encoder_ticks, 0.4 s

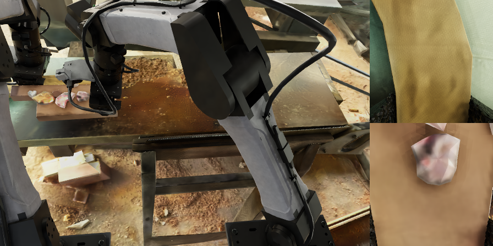R joints 43 132 110 -54 -6 -47, 352 142 57, 10 25 -96, 99 1 11, 87. L joints 10 135 108 -61 -15 -82, 446 346 20, -1 26 -97, 100 4 0, 61. Camera -88 3 564, 57 -8 -82, -9 -100 4
2543,3548,3303,1431,1978,1511,87,2166,3580,3273,1359,1879,1114,61

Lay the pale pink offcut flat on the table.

2540,3590,3335,1359,1952,1500,46,2166,3580,3271,1358,1880,1117,58
